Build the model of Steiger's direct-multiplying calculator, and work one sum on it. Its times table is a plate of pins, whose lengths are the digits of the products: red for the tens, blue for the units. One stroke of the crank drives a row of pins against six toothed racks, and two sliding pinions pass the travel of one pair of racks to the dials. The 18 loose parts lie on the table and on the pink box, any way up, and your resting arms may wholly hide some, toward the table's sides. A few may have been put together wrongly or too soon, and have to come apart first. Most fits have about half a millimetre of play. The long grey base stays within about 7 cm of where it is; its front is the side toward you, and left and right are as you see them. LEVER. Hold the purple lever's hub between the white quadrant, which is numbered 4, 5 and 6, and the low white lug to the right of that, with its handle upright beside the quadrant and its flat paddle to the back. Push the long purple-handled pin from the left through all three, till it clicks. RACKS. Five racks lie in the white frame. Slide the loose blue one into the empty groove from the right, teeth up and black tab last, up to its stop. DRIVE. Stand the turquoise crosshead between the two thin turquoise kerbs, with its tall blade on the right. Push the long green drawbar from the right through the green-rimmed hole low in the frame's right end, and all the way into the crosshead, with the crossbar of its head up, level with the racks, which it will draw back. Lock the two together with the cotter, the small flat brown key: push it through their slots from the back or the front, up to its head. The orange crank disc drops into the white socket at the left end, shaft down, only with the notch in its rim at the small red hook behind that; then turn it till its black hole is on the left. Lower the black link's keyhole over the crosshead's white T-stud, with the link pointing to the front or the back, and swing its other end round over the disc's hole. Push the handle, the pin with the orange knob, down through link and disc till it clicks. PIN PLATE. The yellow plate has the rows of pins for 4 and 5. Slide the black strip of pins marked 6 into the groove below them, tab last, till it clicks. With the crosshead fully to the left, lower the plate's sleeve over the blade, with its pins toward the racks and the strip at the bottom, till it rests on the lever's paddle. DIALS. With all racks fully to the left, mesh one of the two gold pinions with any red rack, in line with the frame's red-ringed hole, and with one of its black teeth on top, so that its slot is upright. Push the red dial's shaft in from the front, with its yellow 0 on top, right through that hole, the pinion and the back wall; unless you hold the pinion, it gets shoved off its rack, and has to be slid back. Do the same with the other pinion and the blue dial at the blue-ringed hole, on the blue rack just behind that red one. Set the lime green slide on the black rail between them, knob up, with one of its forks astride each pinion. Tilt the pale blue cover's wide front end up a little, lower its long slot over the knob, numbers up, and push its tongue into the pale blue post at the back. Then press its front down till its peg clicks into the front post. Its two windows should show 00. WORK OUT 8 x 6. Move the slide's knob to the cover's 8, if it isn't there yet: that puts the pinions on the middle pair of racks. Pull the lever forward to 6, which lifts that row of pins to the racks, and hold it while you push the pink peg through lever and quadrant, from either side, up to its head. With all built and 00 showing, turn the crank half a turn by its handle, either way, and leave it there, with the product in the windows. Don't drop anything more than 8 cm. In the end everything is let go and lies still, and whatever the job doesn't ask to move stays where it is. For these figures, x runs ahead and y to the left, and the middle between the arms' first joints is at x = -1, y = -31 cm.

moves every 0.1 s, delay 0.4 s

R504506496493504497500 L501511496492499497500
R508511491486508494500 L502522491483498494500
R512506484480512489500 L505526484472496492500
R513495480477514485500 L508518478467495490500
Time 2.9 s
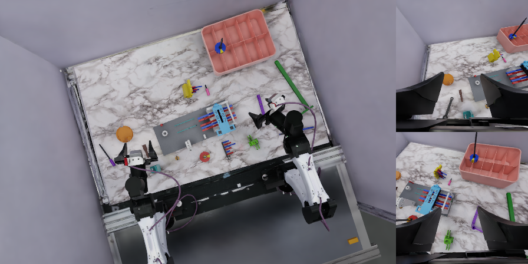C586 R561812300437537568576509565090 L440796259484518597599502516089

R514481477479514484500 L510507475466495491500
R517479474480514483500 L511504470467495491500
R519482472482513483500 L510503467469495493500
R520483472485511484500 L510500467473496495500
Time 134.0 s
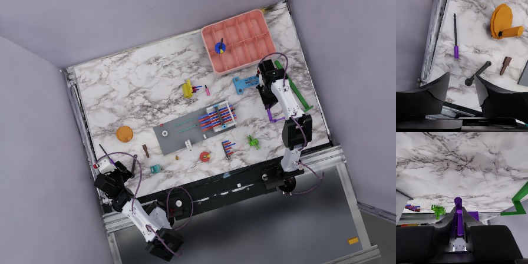C586 R581853304505598481596501529014 L406848226460575552579499561059

L497504507502502501500
L498502506502502501500
L498501505502502501500
L498501505
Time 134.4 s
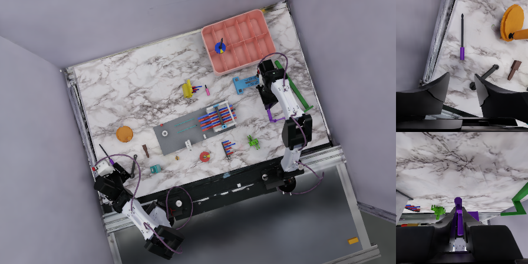C586 R581853304505598481596501529014 L404851226458574552578500562059

L498501505502502501500
L499502505
L500502503
hold
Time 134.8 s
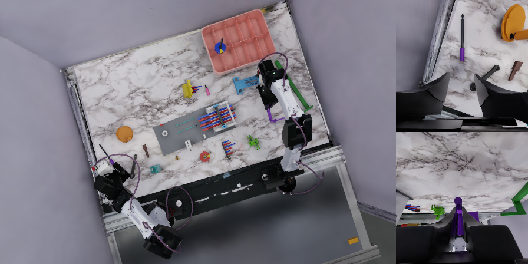C586 R581853304505598481596501529014 L403851227458574553578500562059

hold
hold
hold
hold
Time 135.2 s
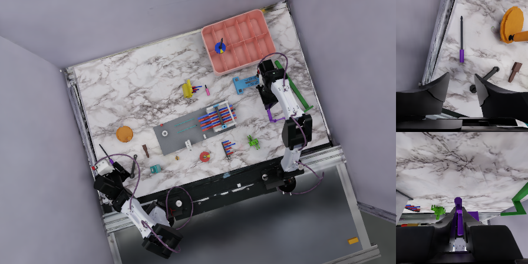C586 R581853304505598481596501529014 L403852228458573554579500561059

hold
L496501504501500501487
L492502508501500502487
L488506513502499503481
L486509515502499503489
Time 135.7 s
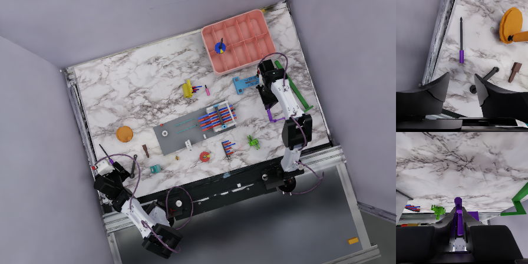C586 R581853304505598481596501529014 L403852228458572555579500561059

L486512517502499503493
L486513517502498502500
L488513514501498502500
L489511512501497501500
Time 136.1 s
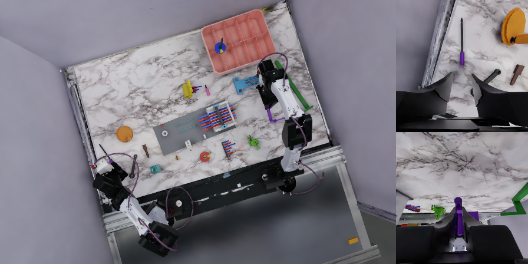C586 R581853304505598481596501529014 L401854230458572555580500560040

L491507509500497501500
L493505506
L495501505500497501500
L494497504501497502500
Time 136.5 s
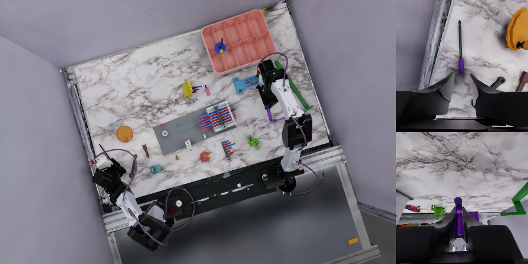C586 R581853304505598481596501529014 L398860234460573556581500559037

L495497503501497501500
L495497502501497501500
L496497502
L496497502
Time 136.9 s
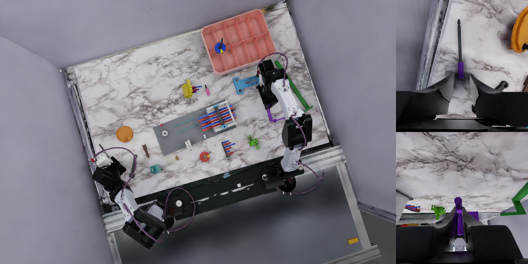C586 R581853304505598481596501529014 L398863235460573555581500559037

L497497501
L497498501
L497497502
L498497502
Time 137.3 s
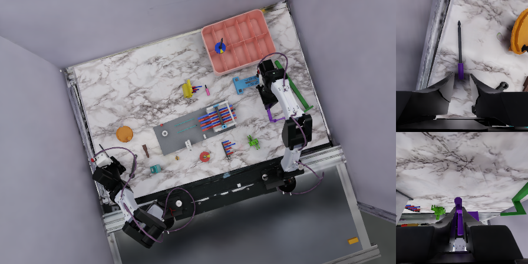C586 R581853304505598481596501529014 L398862235459573555580500560037

L498498502
L498497502
L498497502
L498497502
